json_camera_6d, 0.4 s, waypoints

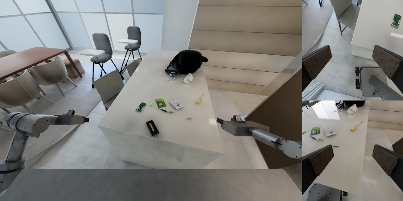R 447 119 612, 1 -11 99, 100 1 -1, 78. L -431 120 621, 2 19 98, 100 -2 -1, 78. Base. Camera 718, 0 -71 -70
{"right": {"position": [0.447, 0.119, 0.612], "rotation": [0.009, -0.993, -0.115, 1.000, 0.010, -0.006], "gripper": 0.078}, "left": {"position": [-0.431, 0.120, 0.621], "rotation": [-0.018, -0.981, 0.191, 1.000, -0.021, -0.013], "gripper": 0.078}, "base": [0.000, 0.000, 0.000]}

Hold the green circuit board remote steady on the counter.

{"right": {"position": [0.447, 0.119, 0.612], "rotation": [0.011, -0.993, -0.115, 1.000, 0.012, -0.006], "gripper": 0.078}, "left": {"position": [-0.431, 0.120, 0.621], "rotation": [-0.018, -0.981, 0.192, 1.000, -0.020, -0.013], "gripper": 0.078}, "base": [0.011, 0.017, -0.013]}
